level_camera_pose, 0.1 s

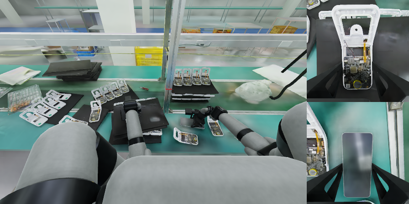R 284 672 444, -34 94 7, 17 -1 99, 72. L -152 592 446, -16 87 46, 97 4 26, 74. Base. Camera 702, 0 72 70, 100 0 0
R571668361466594507517499599072 L462648362484587546597504526074 B500500500

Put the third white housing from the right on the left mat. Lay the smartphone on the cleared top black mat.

R571663362467594508517498599060 L463643362484587546597504525062
